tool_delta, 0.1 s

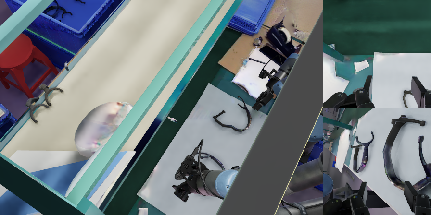R 468 1450 686, -63 42 -66, 5 87 50, 54. L 64 1124 252, -42 88 24, 53 2 85, 55. Camera 1555, 0 90 43, 100 0 0

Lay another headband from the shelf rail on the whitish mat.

R504491494500500500499 L500500500500500500499
